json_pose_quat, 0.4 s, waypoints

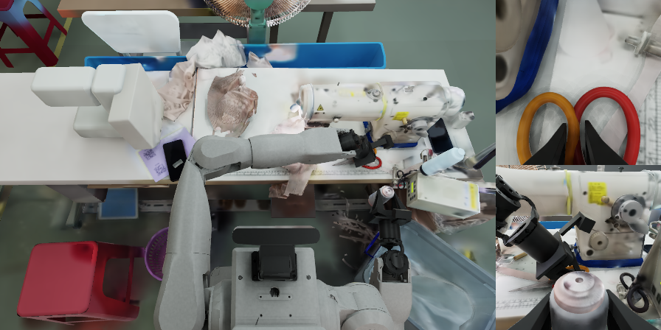R 335 -376 115, 99 -10 2, -10 -100 1, 42. L 518 -391 15, 15 -63 -76, -99 -14 -8, 15. Camera 24 49 1002, 42 1 -91, 0 -100 -1
{"right": {"position": [0.335, -0.376, 0.115], "rotation": [0.038, 0.699, -0.031, 0.714], "gripper": 0.042}, "left": {"position": [0.518, -0.391, 0.015], "rotation": [0.198, 0.699, -0.625, 0.284], "gripper": 0.015}}

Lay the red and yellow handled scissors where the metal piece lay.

{"right": {"gripper": 0.027}, "left": {"position": [0.521, -0.391, 0.009], "rotation": [0.197, 0.703, -0.624, 0.279], "gripper": 0.000}}
